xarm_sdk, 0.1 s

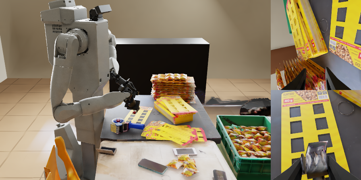R 328 108 90, 7 70 -71, 100 -9 0, 37. L 249 288 158, 84 2 -54, -54 -2 -84, 29. Camera 943 -1667 922, -31 89 -34, 94 33 0
right.set_servo_cartesian([328.0, 107.8, 90.0, 179.8, -44.7, 84.9])
right.set_gripper_position(352)
left.set_servo_cartesian([248.6, 288.2, 157.7, -122.4, -0.2, -88.3])
left.set_gripper_position(275)

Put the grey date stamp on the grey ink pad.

right.set_servo_cartesian([332.9, 51.1, 111.4, 179.8, -48.1, 75.9])
right.set_gripper_position(300)
left.set_servo_cartesian([248.8, 288.3, 157.6, -122.3, -0.2, -88.3])
left.set_gripper_position(287)
